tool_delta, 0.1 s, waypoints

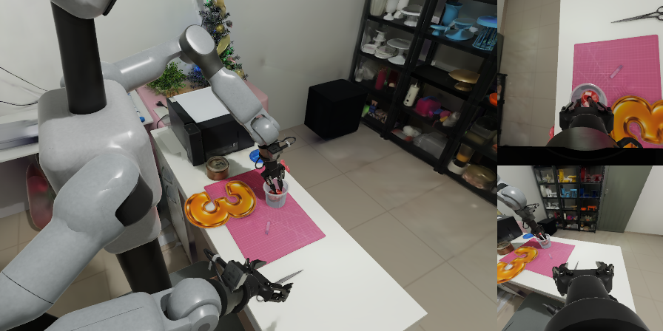R 75 738 448, 57 58 58, 72 -1 -69, 89. L 114 871 887, 24 97 -6, -85 18 -49, 24. Camera 926, 0 64 77, 100 0 0

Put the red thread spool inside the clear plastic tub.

L498502513500500500476
